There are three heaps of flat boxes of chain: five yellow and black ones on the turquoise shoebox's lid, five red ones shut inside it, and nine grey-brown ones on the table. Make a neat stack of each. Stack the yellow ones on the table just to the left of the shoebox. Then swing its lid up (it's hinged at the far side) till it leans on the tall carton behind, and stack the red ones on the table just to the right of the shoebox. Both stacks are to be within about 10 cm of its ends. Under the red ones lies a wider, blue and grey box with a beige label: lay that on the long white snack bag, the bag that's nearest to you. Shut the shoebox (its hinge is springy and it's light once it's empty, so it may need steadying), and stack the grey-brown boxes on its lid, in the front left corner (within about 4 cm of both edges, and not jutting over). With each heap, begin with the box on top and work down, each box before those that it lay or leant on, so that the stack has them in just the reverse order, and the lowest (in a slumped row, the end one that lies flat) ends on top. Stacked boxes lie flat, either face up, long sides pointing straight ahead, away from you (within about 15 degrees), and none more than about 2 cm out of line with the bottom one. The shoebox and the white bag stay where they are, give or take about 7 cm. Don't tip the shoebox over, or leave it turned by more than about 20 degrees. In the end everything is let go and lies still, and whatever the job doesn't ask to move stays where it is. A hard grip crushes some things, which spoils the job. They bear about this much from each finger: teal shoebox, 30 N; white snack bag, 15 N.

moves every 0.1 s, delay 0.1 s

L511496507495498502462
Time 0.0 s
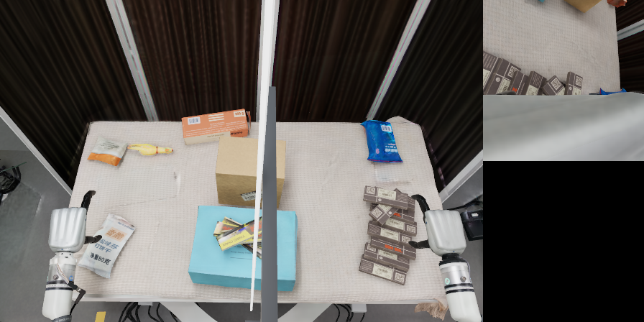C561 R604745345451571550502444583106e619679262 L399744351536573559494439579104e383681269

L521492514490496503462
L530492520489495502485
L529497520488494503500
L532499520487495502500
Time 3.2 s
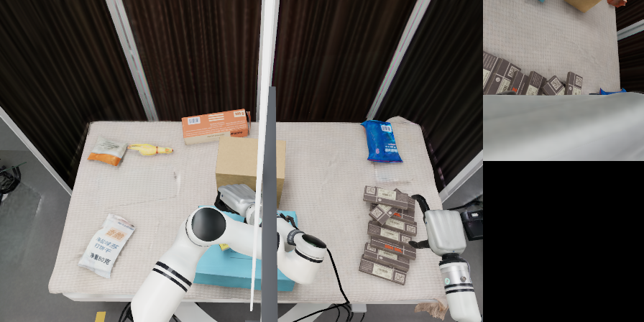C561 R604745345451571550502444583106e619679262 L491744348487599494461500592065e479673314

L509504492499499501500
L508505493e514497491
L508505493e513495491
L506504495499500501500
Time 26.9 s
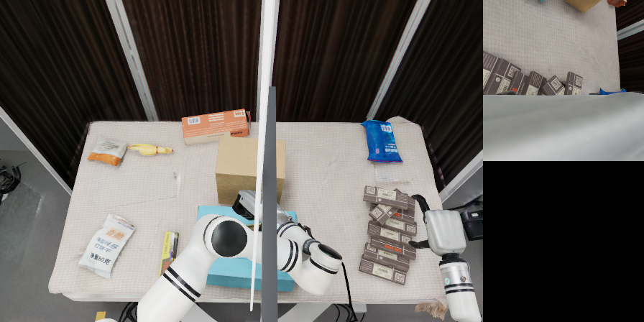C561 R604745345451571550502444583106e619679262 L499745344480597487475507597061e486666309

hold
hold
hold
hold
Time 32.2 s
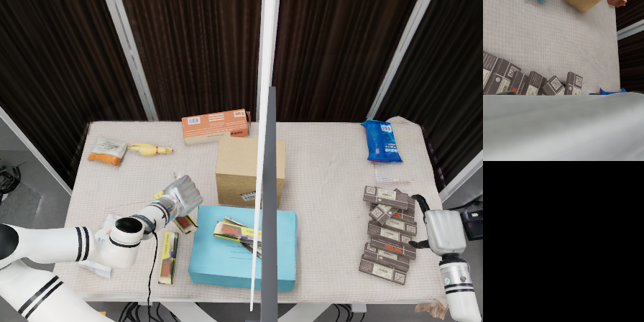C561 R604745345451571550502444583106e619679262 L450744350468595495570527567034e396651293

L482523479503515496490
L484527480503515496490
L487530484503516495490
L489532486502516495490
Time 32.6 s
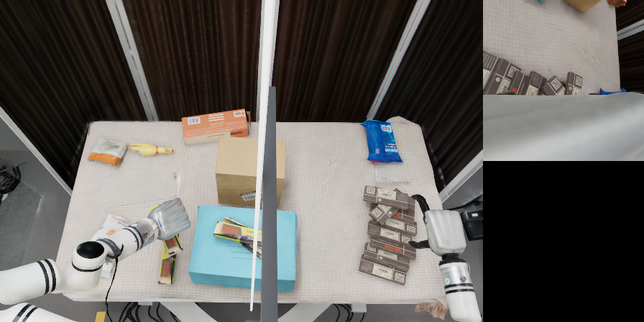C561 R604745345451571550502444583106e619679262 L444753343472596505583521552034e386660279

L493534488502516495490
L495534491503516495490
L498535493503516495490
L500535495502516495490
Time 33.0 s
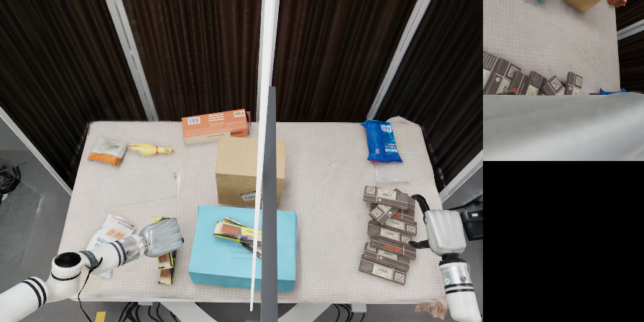C561 R604745345451571550502444583106e619679262 L439769339481597516595514530034e383677271

L502534496502515495490
L503529498502514496490
L505521498501511496490
L505516499501507497490
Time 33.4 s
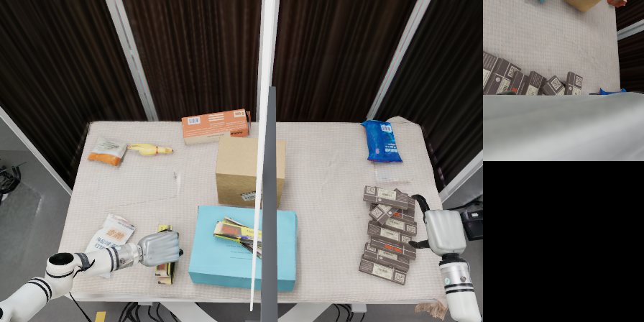C561 R604745345451571550502444583106e619679262 L439781338489597521599508512034e385689273

L503514500500504498490
L502513500
L502508500500502499490
L502507499
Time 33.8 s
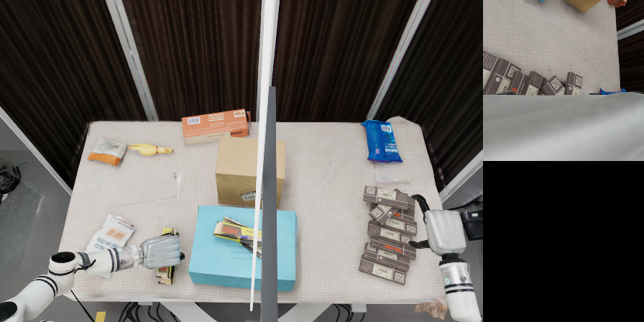C561 R604745345451571550502444583106e619679262 L440786338492597522599507508034e388694275

L501506501
L501507500
L501507500
L501507500
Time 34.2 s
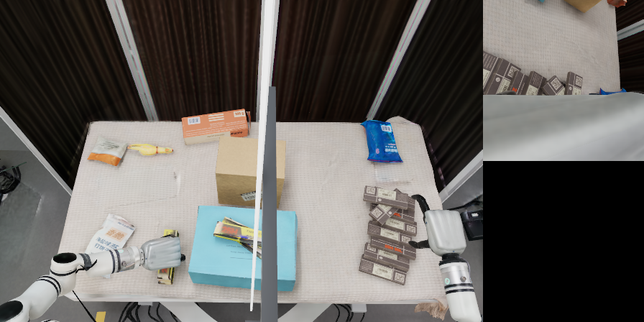C561 R604745345451571550502444583106e619679262 L440788338492597522600507507034e389696276

L501504501
hold
hold
hold
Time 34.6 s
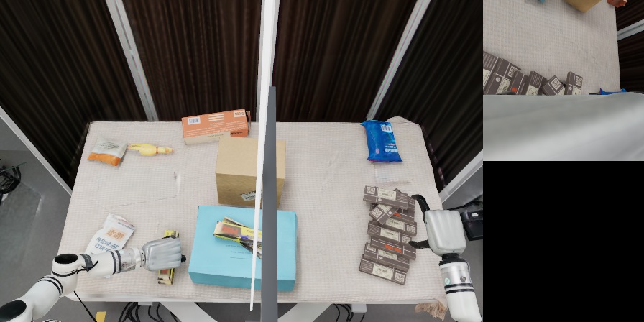C561 R604745345451571550502444583106e619679262 L440790338492597522600507507034e389698276

hold
L500500500501500500528
L500500500501500500528
L500500500500499500518
L500500501500499500506
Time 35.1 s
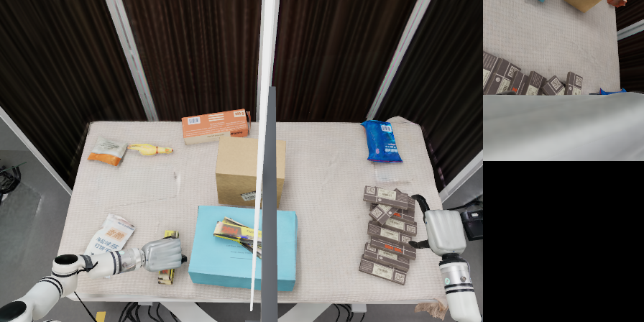C561 R604745345451571550502444583106e619679262 L440790338492597522600506507051e389698276

L499500500500500500505
L499500500500500501505
hold
L500483500500498500512
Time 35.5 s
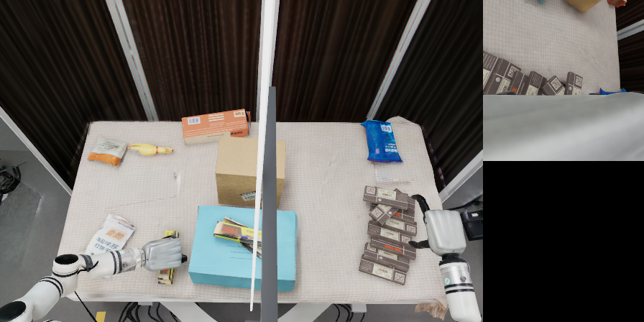C561 R604745345451571550502444583106e619679262 L440790338492597523600507507051e389697276

L499466499499497499512
L498454501497490497508
L497451502496484497505
L500450504496482496500
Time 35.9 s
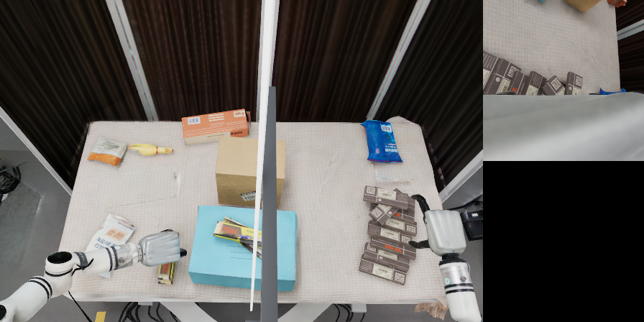C561 R604745345451571550502444583106e619679262 L441773338493598517598503519059e384685271

L501450506495481496500
L506455511495482497500
L510460514496483497500
L516474520497485497500
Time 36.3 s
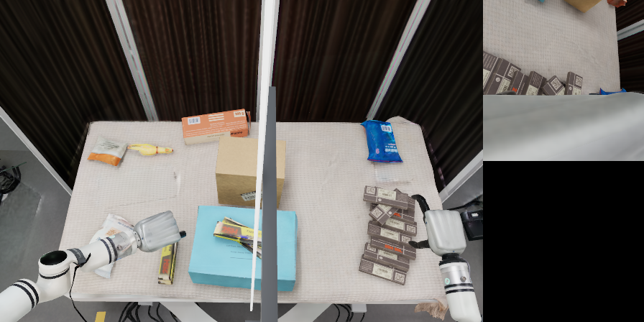C561 R604745345451571550502444583106e619679262 L444755342496600508590500544059e382673268

L520486523497486497500
L524494525497487497500
L526497525496487497500
L527499526496487497500
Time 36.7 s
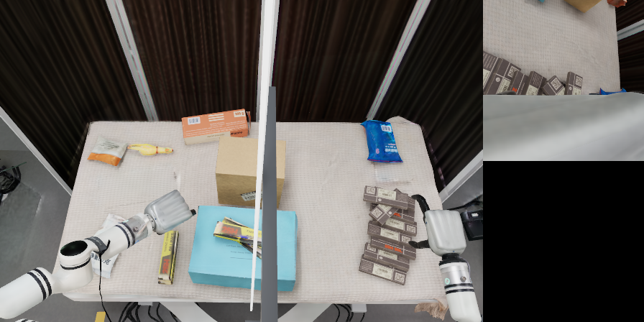C561 R604745345451571550502444583106e619679262 L452751351499600503579499561059e384674276

L527500525497488497500
L530500521497488496500
L532499519496487496500
L535499510496487496500
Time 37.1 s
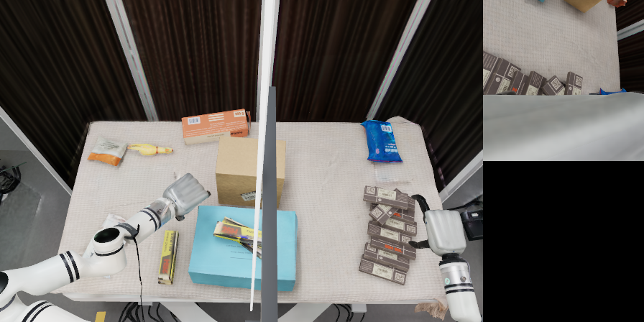C561 R604745345451571550502444583106e619679262 L463752361504600498567499574059e390682289

L537499503496487497500
L536499491496488497500
L533498484497488497500
L530499479497487496500
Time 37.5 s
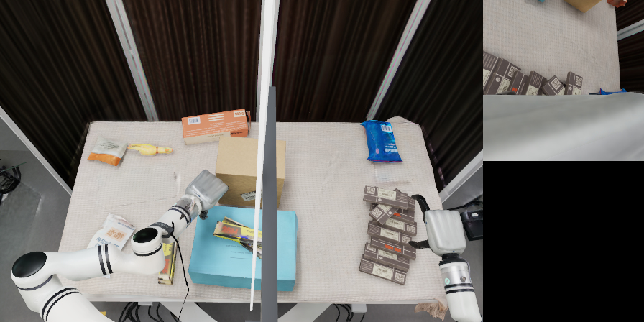C561 R604745345451571550502444583106e619679262 L477752358510599493552500586059e401693300

L528499478497487497500
L517500486498493499500
L515500487498494499500
L514500488498492498500
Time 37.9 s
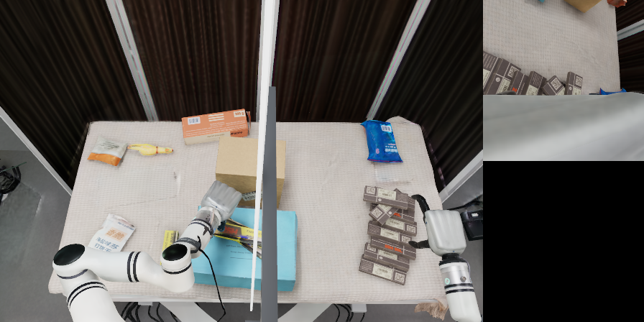C561 R604745345451571550502444583106e619679262 L485752352514599492541502591060e412702306

L519500485498494498500
L511500491499496499500
L509501492500496499500
L507502493500496499500
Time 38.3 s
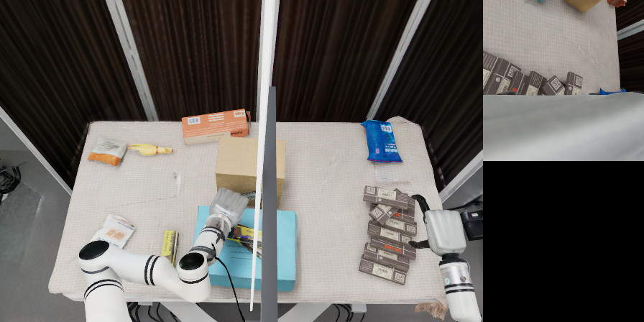C561 R604745345451571550502444583106e619679262 L490752348518598491532503595060e422706309

L508502493499497499500
L506502496499497500500
L506501496499497500500
L506501495499497499500
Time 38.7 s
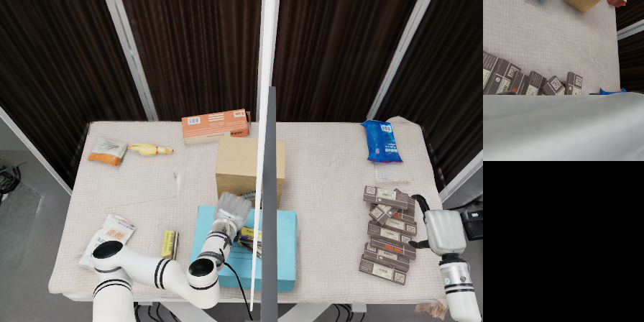C561 R604745345451571550502444583106e619679262 L493753345519598490528505596060e428708310

L506501495500497499500
L504501497e508494507
L502500499e504492507
L498499500
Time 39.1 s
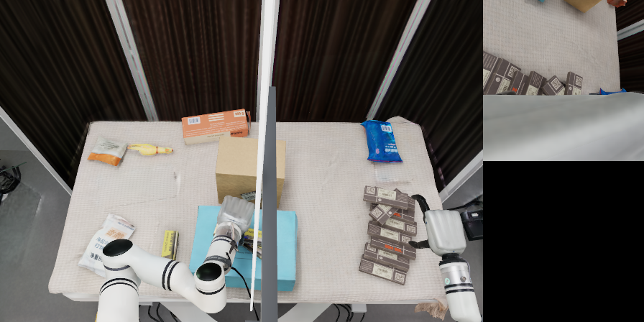C561 R604745345451571550502444583106e619679262 L495753344521597490525504597060e431709311

hold
hold
hold
hold
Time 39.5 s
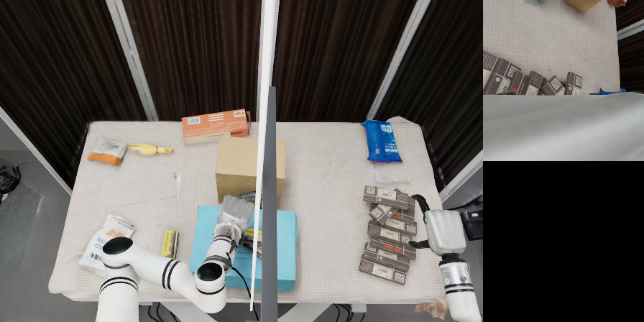C561 R604745345451571550502444583106e619679262 L495753344520598490525504597060e431708311

L500509500
L500519500
L500523500
L500522500e497500499
L500512500499499499460e499497502
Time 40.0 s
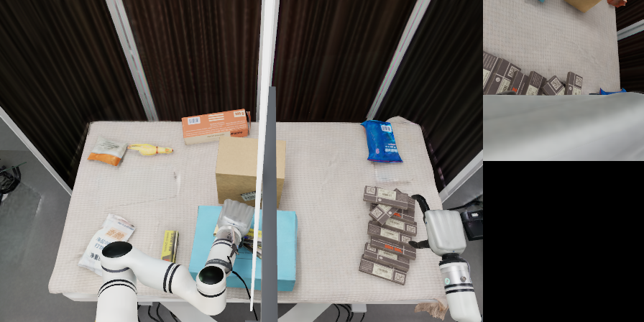C561 R604745345451571550502444583106e619679262 L495760344520597490525505597060e430709310

L499503501500500501460
L501500501500500500474
L501500501500500500481
L501500500500500500481
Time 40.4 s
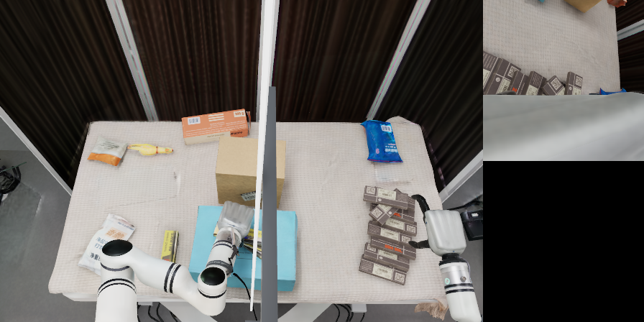C561 R604745345451571550502444583106e619679262 L494762344520598490525505597040e429708310

L501500500500500500481
L498487501500502500490
L496474503500504500490
L485478510501508499490
L474491515501512499490
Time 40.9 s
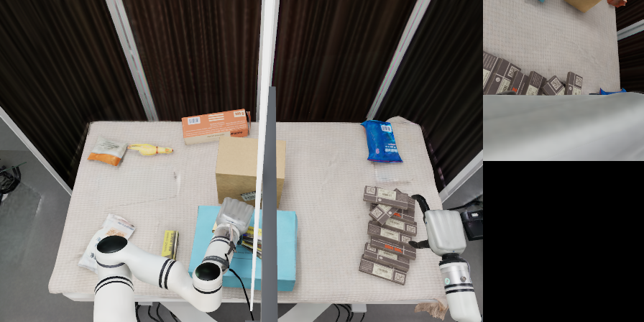C561 R604745345451571550502444583106e619679262 L493755345519597489532505595040e422703310

L466499517500513500490
L467500516500514500490
L468499516500514500490
L467499517500514500490e462456476
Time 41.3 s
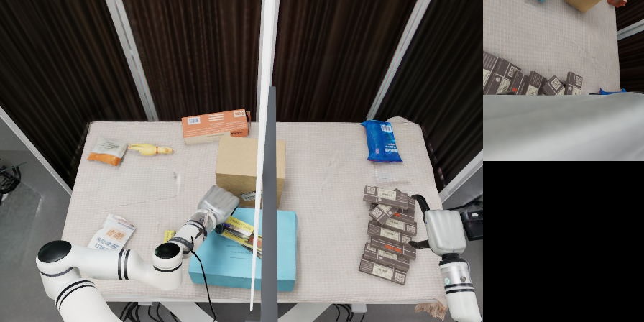C561 R604745345451571550502444583106e619679262 L480755352516598485550505586040e402690303

L467499512500514499490
L466500507500514500490
L466500497500515500490
L467499492500516500490
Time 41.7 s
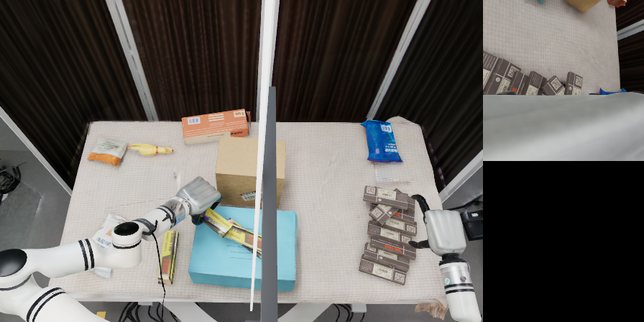C561 R604745345451571550502444583106e619679262 L467755355512598483567504574040e392675294

L468501484499516499490
L470501481499517499490
L472503478500517500490
L473504479500517500490
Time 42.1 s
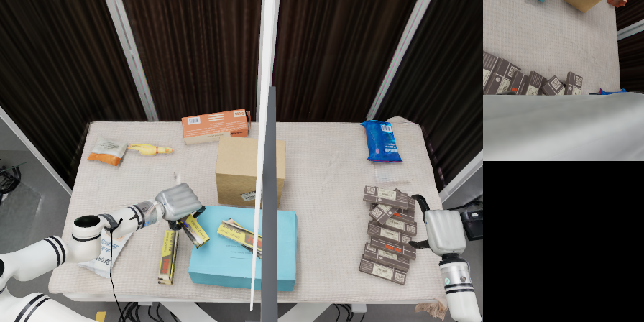C561 R604745345451571550502444583106e619679262 L454756349508598481583504556040e388666288

L474510479500517500490
L475514480500517500490
L480521481499517500490
L483525483499517500490
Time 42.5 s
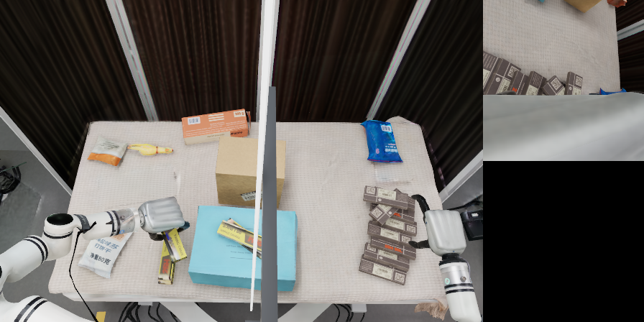C561 R604745345451571550502444583106e619679262 L444761342503598479594505535040e388669288

L490529487500517499490
L495531490500517499490
L500531494499517499490
L502527497499515500490
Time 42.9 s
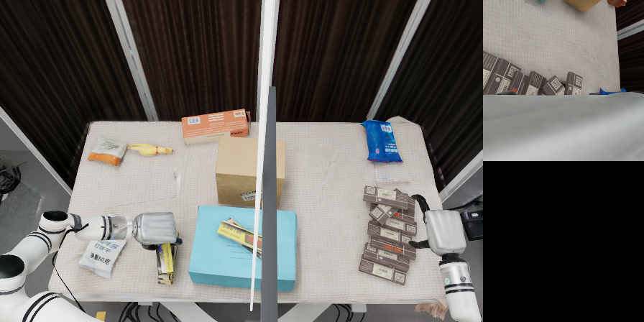C561 R604745345451571550502444583106e619679262 L439774339498598480599505512040e392680294

L504521497499511499490
L504517497499507499490
L502514498500504500490
L502511499
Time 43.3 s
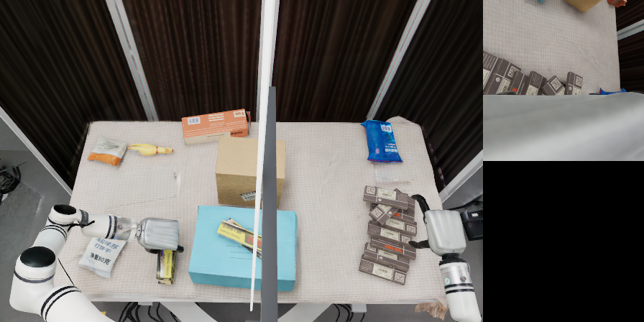C561 R604745345451571550502444583106e619679262 L440781338496598480600505501040e398689299

L501508499500501500490
L501507499
L501507499
L501507499
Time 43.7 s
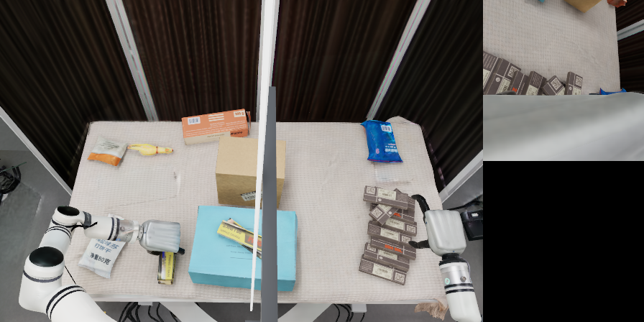C561 R604745345451571550502444583106e619679262 L440784338496598480600505501040e400693300

L501507499
L501507500
L501504499
hold
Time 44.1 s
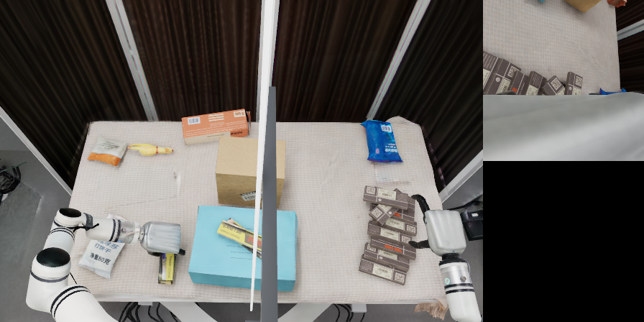C561 R604745345451571550502444583106e619679262 L440787338496598480600505501040e402695301

hold
hold
hold
L500500500499501500523
L500500500499501500523
